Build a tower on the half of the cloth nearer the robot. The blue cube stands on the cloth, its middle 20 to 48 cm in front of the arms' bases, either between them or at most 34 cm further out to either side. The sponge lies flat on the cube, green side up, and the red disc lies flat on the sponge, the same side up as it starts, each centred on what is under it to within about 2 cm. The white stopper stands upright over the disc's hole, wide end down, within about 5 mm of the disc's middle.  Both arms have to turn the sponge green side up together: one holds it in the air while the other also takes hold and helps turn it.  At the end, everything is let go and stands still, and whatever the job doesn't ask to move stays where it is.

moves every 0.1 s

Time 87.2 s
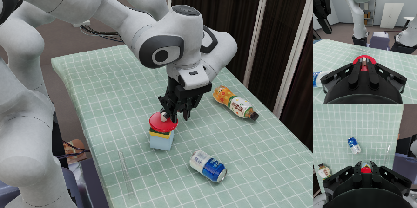C540 R517676438500600500408500461030e421560391 L507696467433553447438500578012e448614543

hold
hold
hold
hold
hold
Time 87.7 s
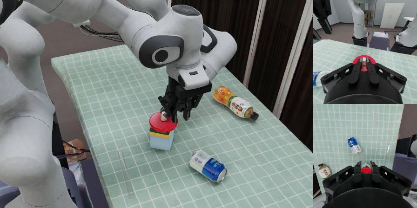C540 R517676438500600500408500461030e421560391 L507695467434553447437500578012e448614543

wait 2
L500502499
L500503500
L501503500
L501503500
L501503500500500500532
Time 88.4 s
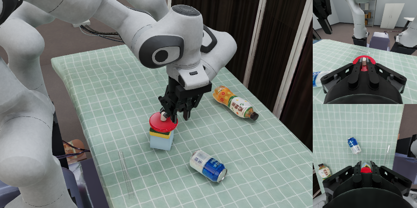C540 R517676438500600500408500461030e421560391 L506695467434553447437500578013e448614543

L501503500500500500532
L501503500500500500531
L501503500500500500518
L506497505500500500505
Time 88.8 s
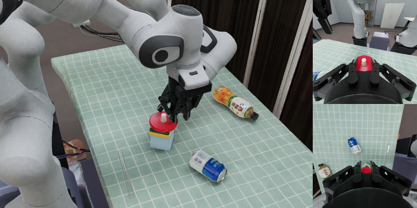C540 R517676438500600500408500461030e421560391 L507695467434553447437500578044e448614543

L511490509
L517482514502501497500
L521473517505501494500
L517469515510502488500
